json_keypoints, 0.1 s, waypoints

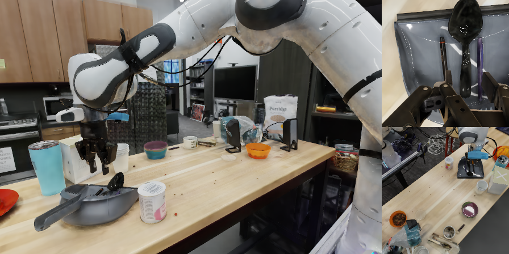R 602 393 111, 3 0 -100, -82 -57 -2, 45. Camera -27 520 385, 76 -60 -24, -63 -78 -2
{"arm": {"points": [598.4, 392.8, 230.6, 628.5, 411.3, 111.4, 575.1, 374.5, 109.9]}}

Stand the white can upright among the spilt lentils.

{"arm": {"points": [553.7, 368.5, 257.2, 586.7, 381.5, 137.1, 520.0, 355.7, 137.3]}}
